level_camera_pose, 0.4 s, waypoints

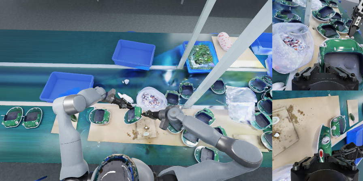R 61 1024 340, -62 74 27, -70 -67 23, 11. L -19 1084 419, 80 59 -13, -1 -21 -98, 14. Camera 1233, 1 88 47, 100 -1 0
R515756335438574527430433523011 L495771355580559487499479402014

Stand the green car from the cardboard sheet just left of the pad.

R514758335438574527430433522007 L495771355580559487499479402000
